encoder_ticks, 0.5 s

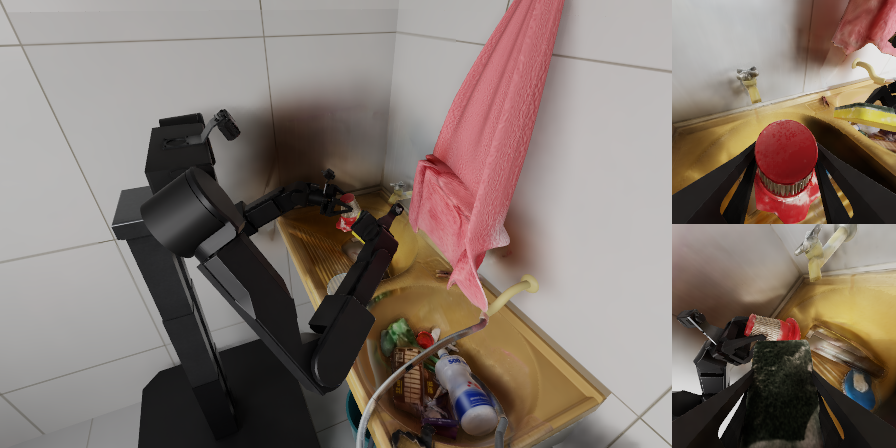R joints -30 27 36 -98 -85 3 53, 439 -24 147, 22 91 -34, 62 -41 -67, 60. L joints 3 -8 -7 115 16 -14 -41, 444 115 144, 88 -41 -23, -43 -90 -1, 57. Camera 53 -731 702, 31 76 -56, 93 -38 0
1708,2357,2459,933,1077,2081,2647,60,2084,1959,1974,3357,2227,1894,1579,57

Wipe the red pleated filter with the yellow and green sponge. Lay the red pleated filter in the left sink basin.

1715,2329,2433,875,1001,1951,2660,46,2051,1967,1942,3396,2236,1869,1607,46
